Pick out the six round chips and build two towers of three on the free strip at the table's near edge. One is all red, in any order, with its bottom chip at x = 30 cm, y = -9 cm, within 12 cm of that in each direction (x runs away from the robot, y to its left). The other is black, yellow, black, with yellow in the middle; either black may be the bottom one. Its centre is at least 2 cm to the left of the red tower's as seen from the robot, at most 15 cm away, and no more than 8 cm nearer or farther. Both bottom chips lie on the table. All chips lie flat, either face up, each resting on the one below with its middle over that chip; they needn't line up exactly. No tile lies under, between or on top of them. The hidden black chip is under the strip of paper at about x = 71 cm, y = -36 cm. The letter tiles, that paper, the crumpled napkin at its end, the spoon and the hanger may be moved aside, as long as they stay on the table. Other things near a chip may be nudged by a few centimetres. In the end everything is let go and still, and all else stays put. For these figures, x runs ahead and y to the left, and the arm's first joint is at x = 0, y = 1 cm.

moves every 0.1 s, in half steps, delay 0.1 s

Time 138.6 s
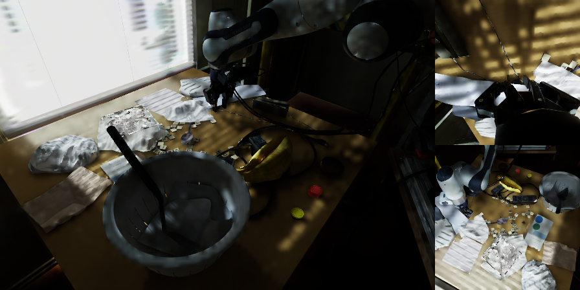C539 R506632468500600500420500440043e584527385

R490496506500522500500
R486498509500528500500
R486504512500522500500
R489512512501516502500
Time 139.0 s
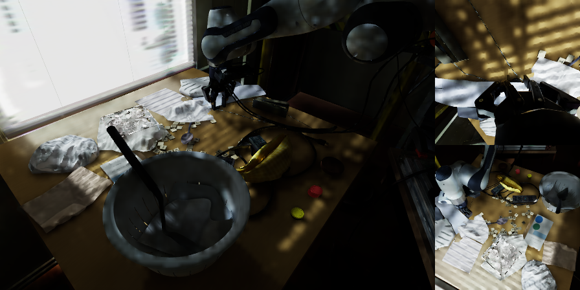C539 R505631468500600499414500448043e584528386

R491514511501508502500
R495514509
R498510510
R499508508
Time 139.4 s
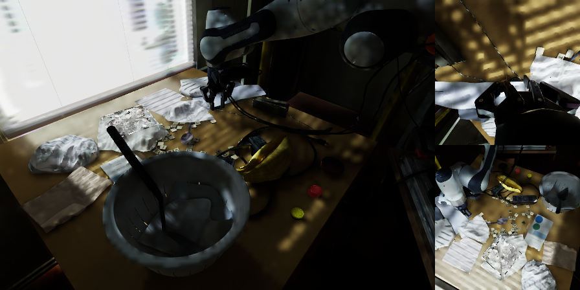C539 R504632469500600500412500452043e584531386

R499506508
R501504507
R500504506
hold
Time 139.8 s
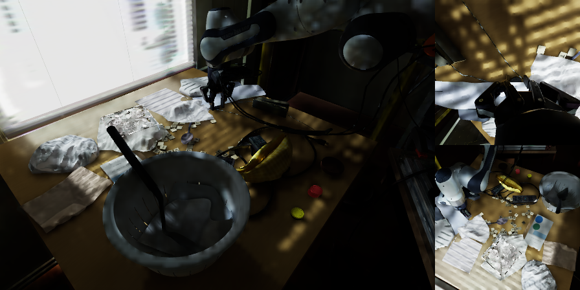C539 R504632470500600500412500453043e584532386

hold
hold
hold
hold
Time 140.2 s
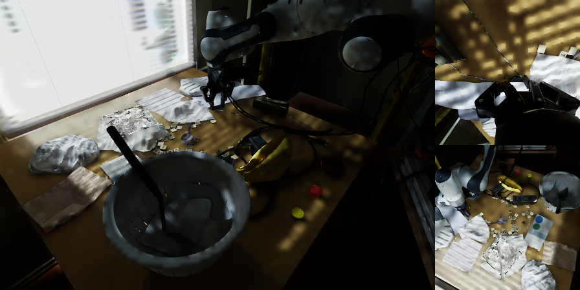C539 R504632470499600500412499453043e585533387

hold
hold
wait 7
R500500497502500499495
R500500497502500499495
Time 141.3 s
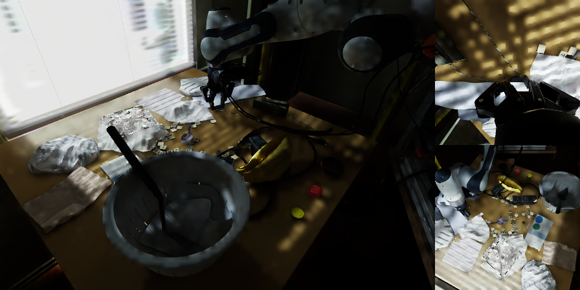C539 R504632470499600500412499453043e585533387

R500500497502500499490
R504500499500500497494
R506500500500500497490
R507502502500500497495
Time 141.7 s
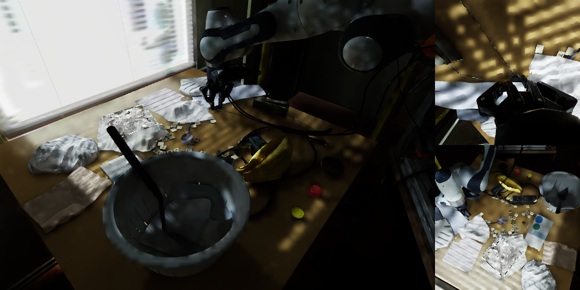C539 R503632469499600500412499453032e585533387

R508502504500500497468
R510502502500500497471
R510502502500500497471
R510502502500500497471
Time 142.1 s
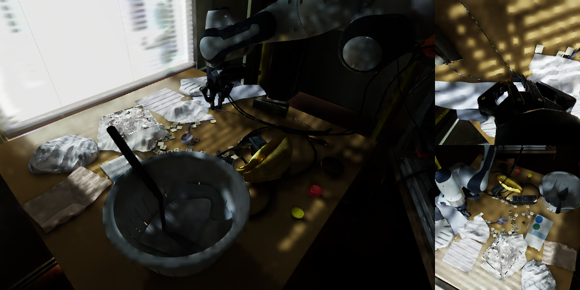C539 R503632469499600500412499453029e585533387

R510502502
R510502502
R508502504
R508502504
R508502504
R507502502
R507502502
R507502502
R507502502
R507502502
R507502502
R507502502
R507502502
R512492495
R515480487
R519468482
R518454477
R514424470503496500490
R512394464503494503490
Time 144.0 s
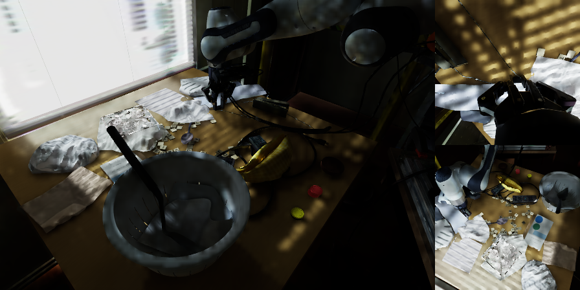C539 R506631468501600499411500454029e584528385

R515368443503490503490
R524352423500488503490
R532376405500484503490
R540406393498480504490
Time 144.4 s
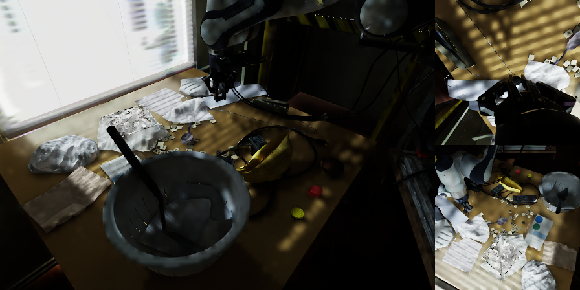C539 R507617463502600500412502452029e584513380

R547434388500478506490
R542458413500482506490
R542468413500482506490
R542470413501482504490
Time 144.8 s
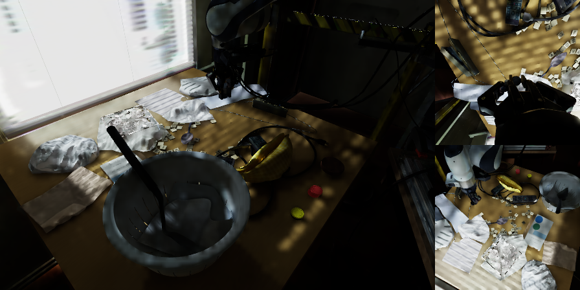C539 R511609450502600499416502446029e587496371

R541472406502480506490
R531470422502484506490
R530470417501484507490
R532470413501482507490
